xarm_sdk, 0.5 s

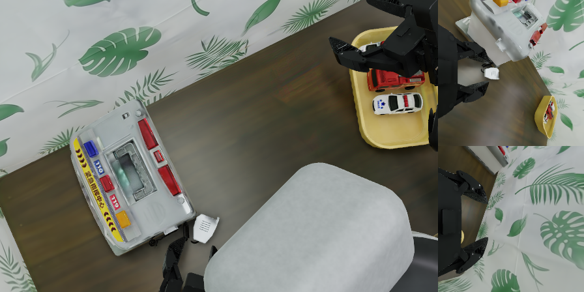R 380 -329 242, 79 23 -58, 28 -96 0, 92. L 176 83 54, 56 -48 -67, -73 -67 -13, 51. Camera 155 49 1144, 15 -9 -98, -50 -87 0
right.set_servo_cartesian([380.5, -329.1, 242.0, -179.6, -54.8, 15.8])
right.set_gripper_position(850)
left.set_servo_cartesian([175.5, 82.9, 53.6, -169.2, -46.7, -55.6])
left.set_gripper_position(471)

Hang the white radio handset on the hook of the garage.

left.set_servo_cartesian([179.8, 76.3, 42.8, -174.4, -42.7, -53.2])
left.set_gripper_position(477)
